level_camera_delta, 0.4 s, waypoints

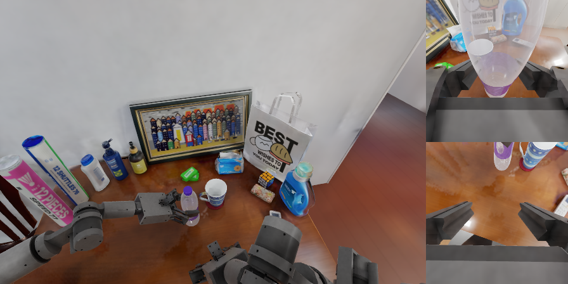R -6 654 194, -21 91 37, 87 0 49, 74. L -83 692 390, 73 57 38, 46 0 -89, 59. Base. Camera 860, 0 69 73, 100 1 0

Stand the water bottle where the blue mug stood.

R500500500 L365498584499481500459 B500500500
